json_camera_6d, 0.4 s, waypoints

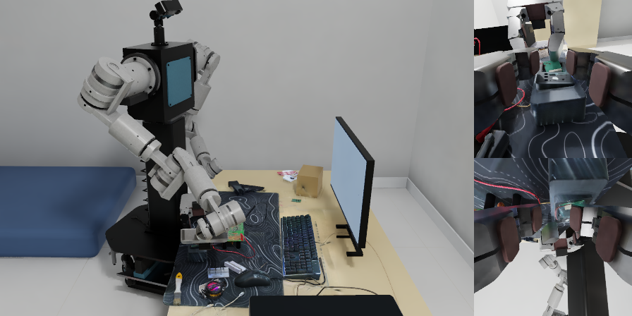R -125 316 1743, -8 25 97, -100 -1 -8, 51. L -159 291 1791, 4 43 -90, -99 14 1, 52. Camera 962, 0 -94 -34
{"right": {"position": [-0.125, 0.316, 1.743], "rotation": [0.012, 0.968, -0.249, -0.997, -0.008, -0.078], "gripper": 0.051}, "left": {"position": [-0.159, 0.291, 1.791], "rotation": [-0.129, -0.894, -0.429, -0.991, 0.136, 0.015], "gripper": 0.052}}

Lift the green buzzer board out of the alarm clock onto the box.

{"right": {"position": [-0.129, 0.316, 1.741], "rotation": [0.016, 0.966, -0.258, -0.996, -0.006, -0.084], "gripper": 0.051}, "left": {"position": [-0.158, 0.291, 1.790], "rotation": [-0.130, -0.894, -0.429, -0.990, 0.137, 0.015], "gripper": 0.052}}
